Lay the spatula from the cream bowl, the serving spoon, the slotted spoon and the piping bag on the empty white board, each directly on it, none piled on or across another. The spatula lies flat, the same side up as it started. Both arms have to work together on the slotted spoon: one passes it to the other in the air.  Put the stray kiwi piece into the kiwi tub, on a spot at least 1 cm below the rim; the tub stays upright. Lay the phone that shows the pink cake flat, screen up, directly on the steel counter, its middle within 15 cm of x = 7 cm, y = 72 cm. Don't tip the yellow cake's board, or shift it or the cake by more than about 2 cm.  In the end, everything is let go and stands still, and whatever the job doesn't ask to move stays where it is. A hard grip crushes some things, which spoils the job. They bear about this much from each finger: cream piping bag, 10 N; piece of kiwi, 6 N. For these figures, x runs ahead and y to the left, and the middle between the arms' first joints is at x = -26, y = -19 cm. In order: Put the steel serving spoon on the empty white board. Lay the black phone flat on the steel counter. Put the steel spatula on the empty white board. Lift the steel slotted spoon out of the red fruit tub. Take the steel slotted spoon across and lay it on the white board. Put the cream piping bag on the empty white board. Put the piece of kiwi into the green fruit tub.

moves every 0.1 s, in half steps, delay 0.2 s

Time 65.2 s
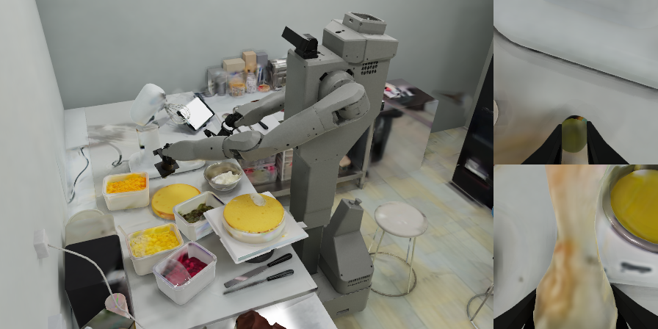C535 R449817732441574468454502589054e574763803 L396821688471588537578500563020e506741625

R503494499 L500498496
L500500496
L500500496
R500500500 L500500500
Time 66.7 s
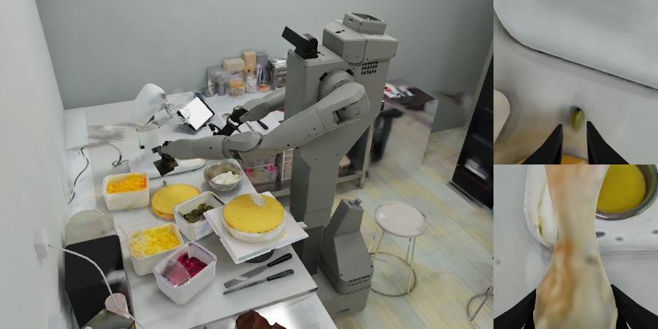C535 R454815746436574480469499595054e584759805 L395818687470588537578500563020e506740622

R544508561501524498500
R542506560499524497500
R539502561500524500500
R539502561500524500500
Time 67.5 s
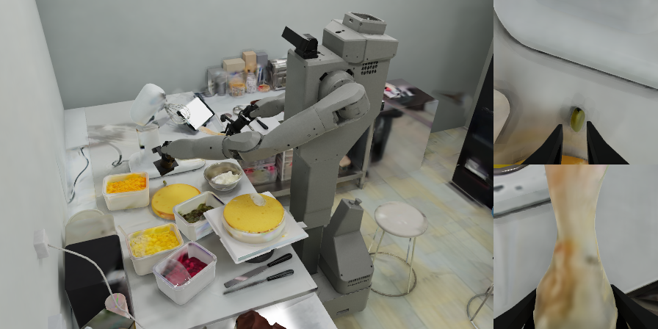C535 R468816771433574503502498600054e608757795 L395818687470588537578500563020e506740622

R542504560501522498500
R539500561500522500500e543514441
R539500561500522500500e540518432
R546506560498524499500
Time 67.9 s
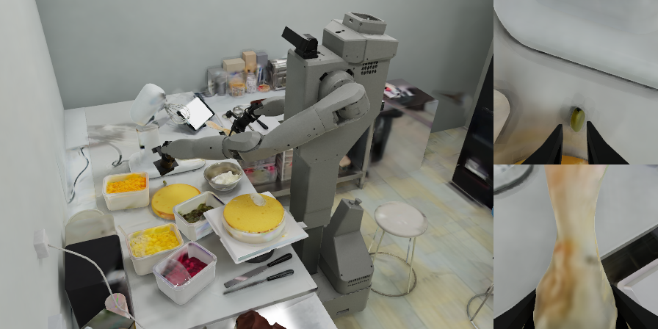C535 R475816784435575513517498598054e618758785 L395818687470588537578500563020e506740622

R541504556497522501500
R538500559500520500500
R539500563500520500500e519518443
R542504565500522500500e516524433
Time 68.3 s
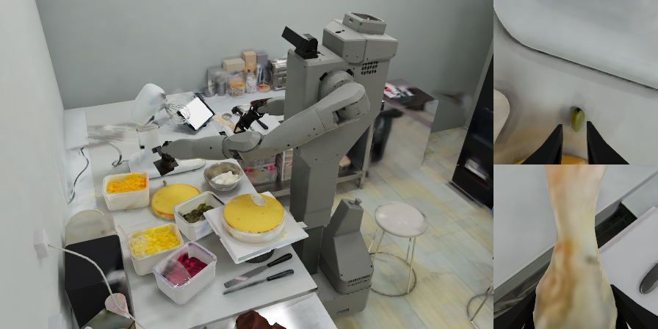C535 R483816795437575522532498595054e624760775 L395818687470588537578500563020e506740622

R544508559498524499500
R541506551498520499500
R536500558500520500500
R538496565500522500500e501516462
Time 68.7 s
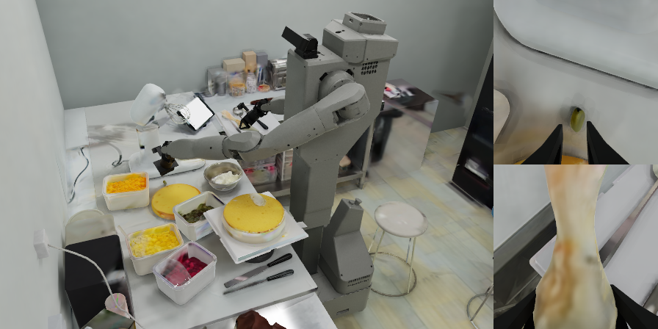C535 R492817808442575531545498589054e628763766 L395818687470588537578500563020e506740622

R537500561497520501500e500518460
R538506552497520501500
R538504554499520502500
R539500557499522502500
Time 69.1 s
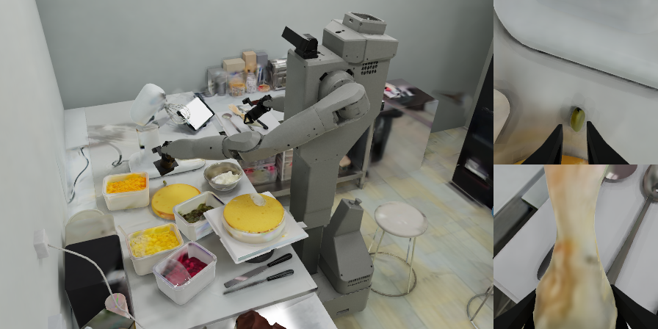C535 R499816822447575540558498582054e629764760 L395818687470588537578500563020e506740622

R539498561499522502500
R537500556499520502500
R537500556500520500500
R538498559500520500500
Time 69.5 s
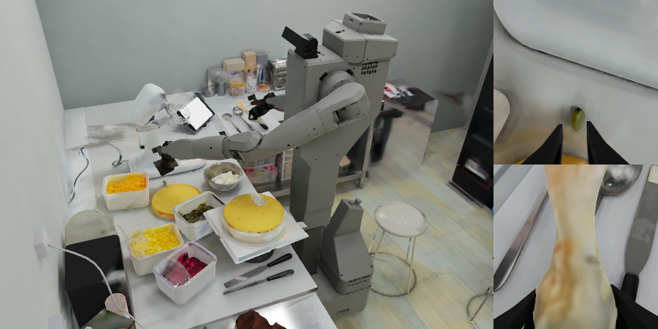C535 R507815834452574547569498573054e628766757 L395818687470588537578500563020e506740622

R536498558499520502500
R537498556499522502500
R537500556499522502500
R535502555497520501500e492504510
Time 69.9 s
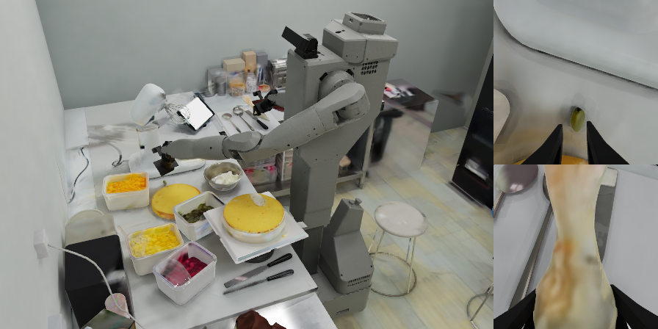C535 R515814846459574553578498562054e627768756 L395818687470588537578500563020e506740622

R537504556497520501500e493500514
R537502562502520501500
R531512560504518501500
R521532548501514503500
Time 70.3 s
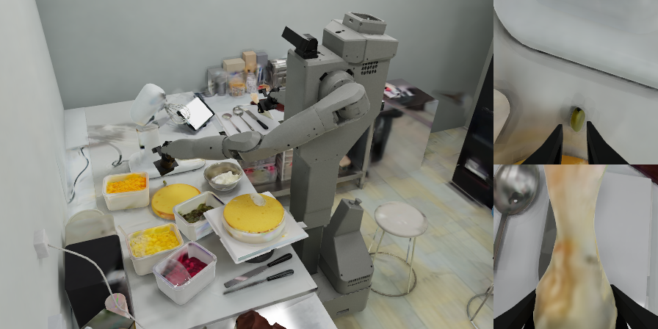C535 R524816857467575557587500550054e624770756 L395818687470588537578500563020e506740622

R504550523497506501500
R495552509
R492542504
R493530502
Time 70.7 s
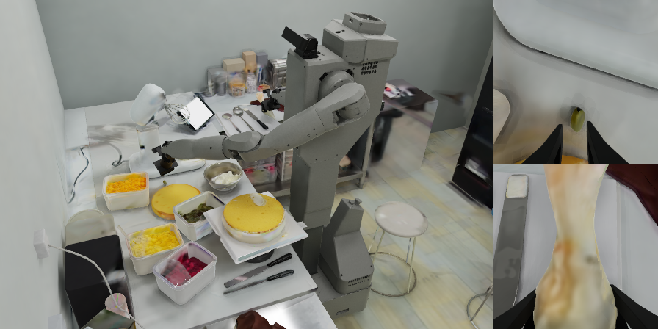C535 R529822866472574561591500542054e622771758 L395818687470588537578500563020e506740622

R493512502502500501520
R495502502502500501520
R496500500500500500511
hold
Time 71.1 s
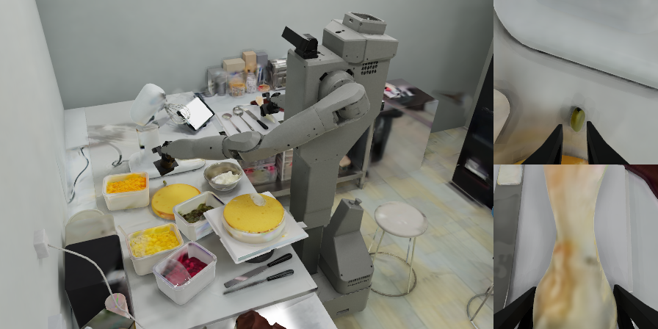C535 R528827866472574561591500542067e620772758 L395818687470588537578500563020e506740622

hold
hold
R498494499501500503500
R501486498503500503500
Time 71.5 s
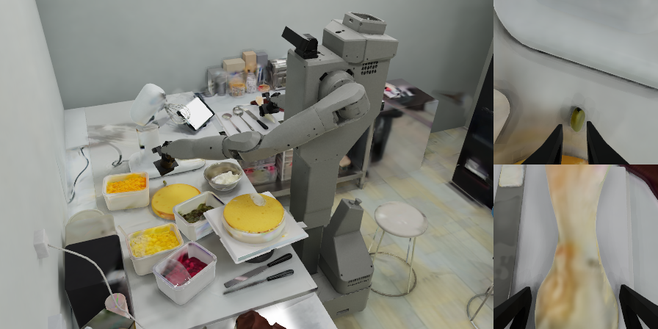C535 R528827866472574561591500542073e620772758 L395818687470588537578500563020e506740622

R502468494509500503500
R505452493513500505500
R509448493512500507500
R514448497513500505500e514500467
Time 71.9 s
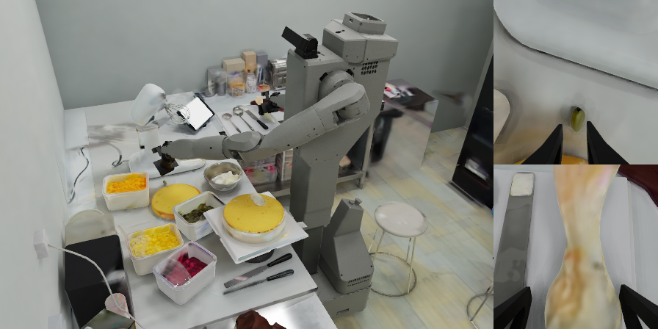C535 R526823865469571563590501543073e621772757 L395818687470588537578500563020e506740622

R513462499511500504500e507504470
R507478494505502504500
R498494489
R498496495
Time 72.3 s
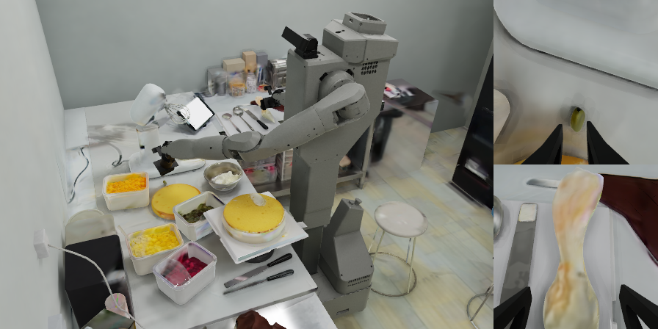C535 R529814866468564570591499542073e623771752 L395818687470588537578500563020e506740622

hold
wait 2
L502506501501504503506
L503514499503506503506
L506534496507508505506
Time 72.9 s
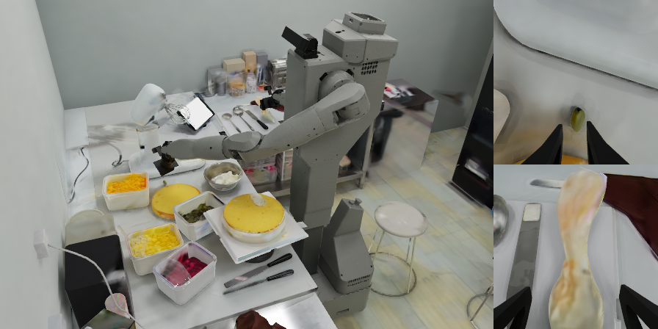C535 R528813865467564570591500542073e623772751 L395818687470588537578500563021e506740622

L508546496507508505500
L508542495503506503500
L506534502
L502522511502504501500
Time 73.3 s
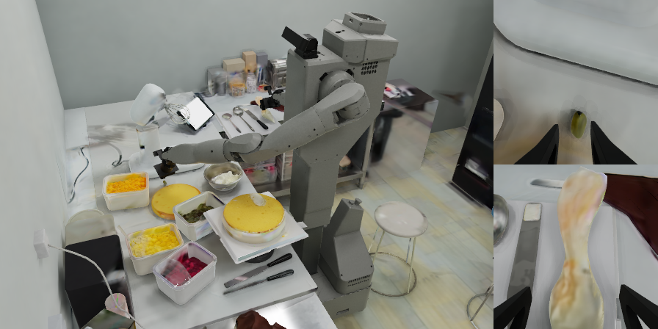C535 R528813865467564570591501542073e623772751 L396823686469585542580500560027e507742623

L500516517
L503508516
L501508513
L502514507
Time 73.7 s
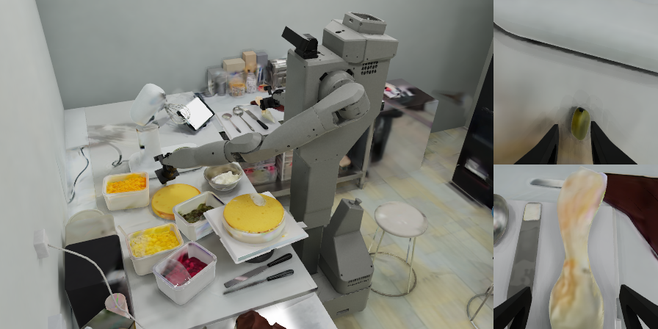C535 R528813865467564569591501542073e623772751 L396828685469585543581499559027e508744626

L502514507
L505514510
L502514511
L502510511499504502492
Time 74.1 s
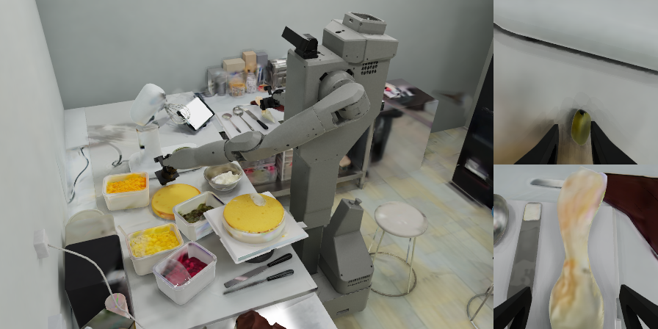C535 R528813865467564569591501542073e623772751 L396830686469585543581499559027e508744630

L504504512499502502492
L503498510500502500495
L502498507
hold
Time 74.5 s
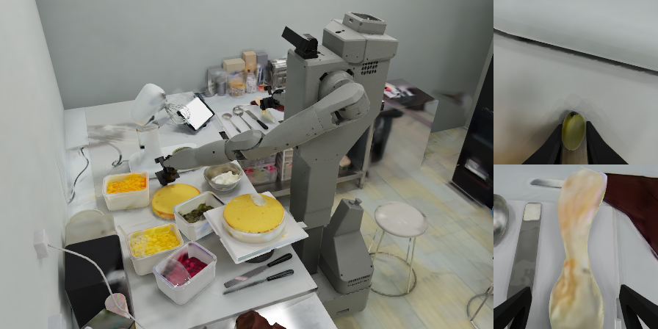C535 R528813865467564569591501542073e623772751 L396832687469584544581500558020e508744632

hold
hold
hold
hold
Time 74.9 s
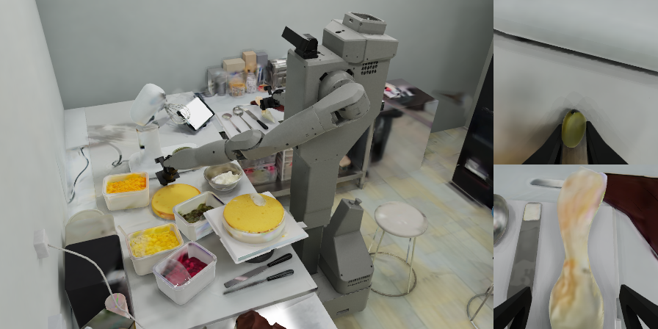C535 R528813865467564569591501542073e623772751 L396832687469584544581500558020e508744633

hold
hold
hold
hold
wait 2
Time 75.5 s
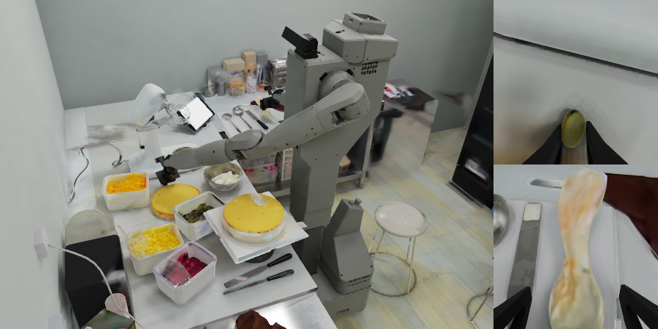C535 R528813865467564569591501542073e623772751 L396832687469584544582500558020e508744633

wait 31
L500500500500500500495
L500500500500500500495
hold
hold
hold
hold
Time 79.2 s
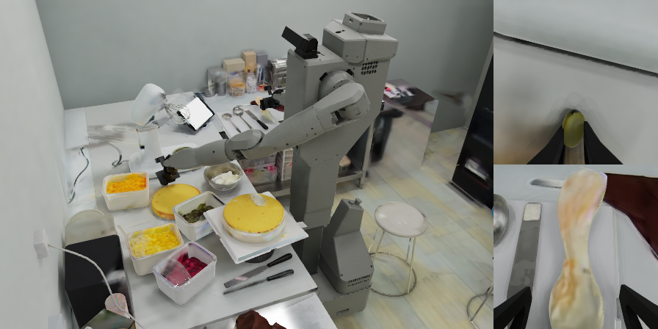C535 R528813865467564569591501542073e623772751 L396832687469585544582500558015e508744633

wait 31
L500500500500500500505
L501500498500500500505
hold
hold
hold
hold
